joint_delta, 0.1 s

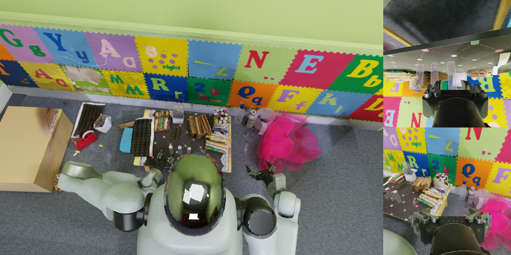R joints -120 76 71 137 18 -32 -37, 299 -323 214, 78 22 -58, 27 -96 1, 102. L joints 21 -35 85 -106 128 31 50, 422 133 60, 88 -32 -35, 35 94 0, 53. Camera -116 13 1342, 48 0 -88, 3 -100 2

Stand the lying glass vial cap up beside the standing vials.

L504520504476516499509501
